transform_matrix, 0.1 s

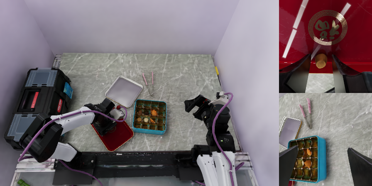R 221 -280 216, 92 6 -38, -14 -86 -49, 89. L 165 184 20, 11 -14 -98, -80 -60 0, 40. Camera -172 13 979, 52 -3 -86, -1 -100 3
right matrix: 0.361 -0.144 0.921 0.221 -0.504 -0.861 0.063 -0.280 0.785 -0.487 -0.383 0.216; gripper: 0.089
left matrix: 0.591 -0.799 0.107 0.165 -0.787 -0.601 -0.142 0.184 0.178 -0.001 -0.984 0.020; gripper: 0.040

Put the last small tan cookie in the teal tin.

right matrix: 0.361 -0.143 0.921 0.221 -0.504 -0.861 0.064 -0.280 0.784 -0.488 -0.383 0.216
left matrix: 0.592 -0.799 0.103 0.163 -0.787 -0.601 -0.137 0.186 0.171 0.000 -0.985 0.021
